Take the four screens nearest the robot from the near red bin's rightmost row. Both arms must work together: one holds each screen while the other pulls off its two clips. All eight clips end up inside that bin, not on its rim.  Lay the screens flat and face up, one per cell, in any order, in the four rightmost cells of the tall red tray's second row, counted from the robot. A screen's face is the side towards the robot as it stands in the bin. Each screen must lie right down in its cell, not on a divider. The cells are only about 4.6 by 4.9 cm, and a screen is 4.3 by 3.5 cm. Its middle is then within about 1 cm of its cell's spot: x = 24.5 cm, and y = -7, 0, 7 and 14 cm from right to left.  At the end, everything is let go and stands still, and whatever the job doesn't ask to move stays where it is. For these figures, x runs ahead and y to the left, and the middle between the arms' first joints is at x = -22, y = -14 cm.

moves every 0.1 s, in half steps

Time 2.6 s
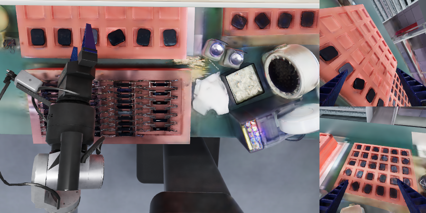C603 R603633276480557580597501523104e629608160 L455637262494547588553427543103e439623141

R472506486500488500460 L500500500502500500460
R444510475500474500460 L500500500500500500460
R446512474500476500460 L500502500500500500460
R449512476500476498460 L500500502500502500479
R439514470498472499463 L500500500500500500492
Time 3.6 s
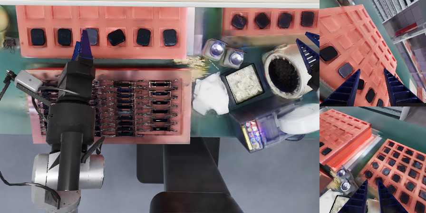C603 R576639263449557564578500562022e631605158 L455637263494547588553427543051e439623141

R439510472500472500500
R444510475500476500500
R449512478500476498500
R439514470500472500500
R449512476500476500500
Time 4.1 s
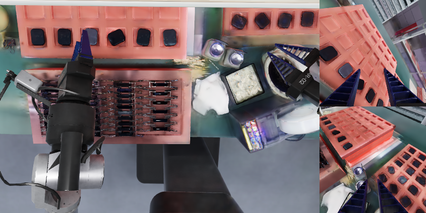C603 R561641256435557551561500579022e631605162 L455637263494547588553427543051e439623141

R446512474498476500500
R439512472498472499500
R446510474500476498500
R447510476500476500500
R439514470498472500500
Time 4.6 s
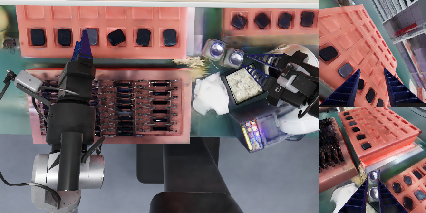C603 R547644249426558534541500591022e629607169 L455637263494547588553427543051e439623141

R446512474498476500500
R446510474500476500500
R441512469500472500500
R446512472500476500500
R449512469500478500500
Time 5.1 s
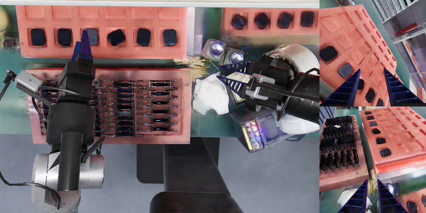C603 R533647242420558517520499598022e625610177 L455637263494547588553427543051e439623141

R447514460500476498500
R444516456498476499500
R465510474500486500500
R472510470500490500500
R464514453500488500500
